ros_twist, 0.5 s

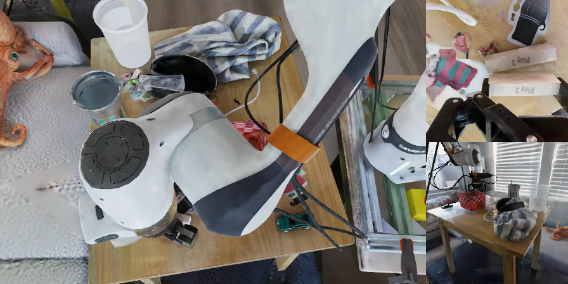R 557 285 27, 0 -1 -100, -92 40 0, 75. Camera 452 415 660, 3 -45 -89, -100 -5 -1

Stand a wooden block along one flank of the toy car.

twist: {linear: {x: -0.252, y: 0.007, z: 0.040}, angular: {x: 0.02, y: 0.01, z: 0.57}}
gripper: {position: 0.034}
